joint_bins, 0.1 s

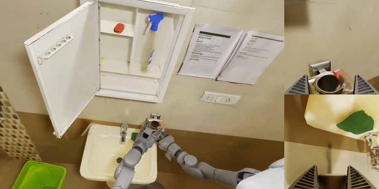R joints -68 -26 -50 -60 -147 -25 13, 557 -128 110, 90 25 -35, -26 96 0, 56. L joints 67 23 42 -82 -17 -3 -10, 534 -103 225, 65 -70 -29, -73 -68 0, 85. Camera -5 332 1257, 58 -32 -75, -31 -94 16

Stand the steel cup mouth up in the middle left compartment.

126 123 129 118 129 133 131 109 128 128 128 128 128 128 128 183
